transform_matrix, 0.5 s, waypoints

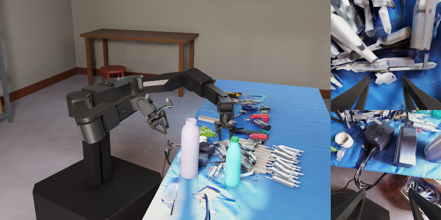R 551 -80 133, 54 28 -79, 46 -89 0, 67. L 715 219 13, 12 -13 -98, -77 -64 -1, 51. Base. Camera 1449 -1362 798, -54 77 -34, 82 57 0
right matrix: 0.703 0.460 0.543 0.551 0.361 -0.888 0.284 -0.080 0.613 -0.004 -0.790 0.133; gripper: 0.067
left matrix: 0.627 -0.770 0.121 0.715 -0.759 -0.638 -0.130 0.219 0.177 -0.010 -0.984 0.013; gripper: 0.051
base: 0.000 0.000 0.000

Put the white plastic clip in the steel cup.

right matrix: 0.703 0.459 0.543 0.551 0.361 -0.888 0.284 -0.080 0.613 -0.003 -0.790 0.133; gripper: 0.068
left matrix: 0.628 -0.770 0.115 0.715 -0.756 -0.639 -0.143 0.217 0.184 0.003 -0.983 0.013; gripper: 0.045
